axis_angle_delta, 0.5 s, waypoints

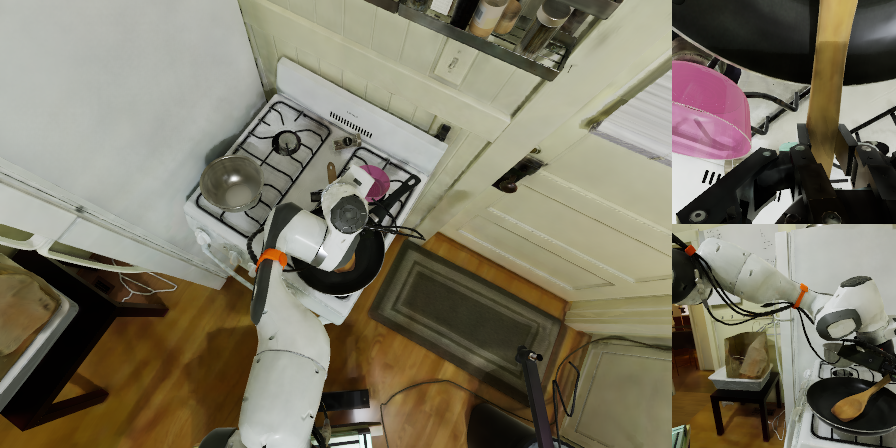R 773 -202 126, 52 3 -86, -2 100 2, 24. Camera 412 -168 976, 29 -3 -96, -10 -100 0

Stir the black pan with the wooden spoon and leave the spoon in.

position: -0.3 1.2 -0.4; rotation: -0.26 0.97 0.01 1.6; gripper: 0.0
